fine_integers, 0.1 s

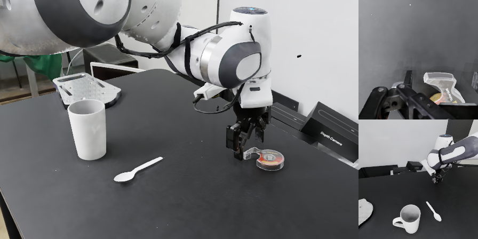R 782 184 16, 12 2 -99, 98 16 12, 82. Camera 168 -336 521, 54 70 -47, 79 -61 0
78175,18447,1644,19844,23289,1463,8210

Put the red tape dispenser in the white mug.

78140,18368,1745,19918,23220,1453,4204
